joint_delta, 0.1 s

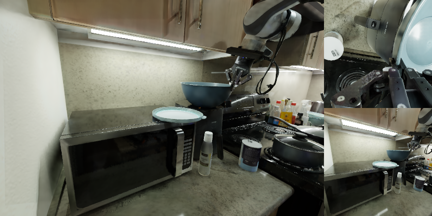R joints -16 1 1 -101 9 116 56, 620 -128 405, 26 8 -96, 92 29 27, 6. Camera 180 481 440, 87 -43 -22, -44 -90 3

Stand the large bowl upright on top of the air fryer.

R502500502489505524500494
